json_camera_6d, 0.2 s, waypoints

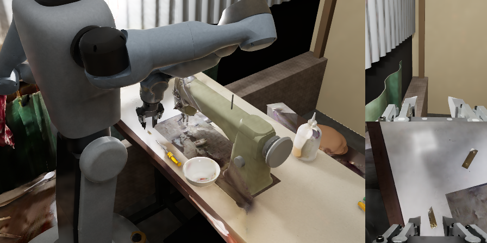R -120 19 1433, -12 56 82, 94 -21 28, 29. L -50 -284 1665, 75 -21 63, 65 46 -61, 42. Camera 909, 0 -80 -60
{"right": {"position": [-0.120, 0.019, 1.433], "rotation": [-0.327, -0.803, 0.498, 0.938, -0.210, 0.276], "gripper": 0.029}, "left": {"position": [-0.050, -0.284, 1.665], "rotation": [0.161, -0.860, -0.484, 0.647, 0.462, -0.607], "gripper": 0.042}}

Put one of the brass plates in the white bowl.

{"right": {"position": [-0.120, 0.029, 1.442], "rotation": [-0.330, -0.801, 0.500, 0.937, -0.212, 0.278], "gripper": 0.027}, "left": {"position": [-0.050, -0.284, 1.665], "rotation": [0.161, -0.860, -0.484, 0.648, 0.462, -0.606], "gripper": 0.042}}
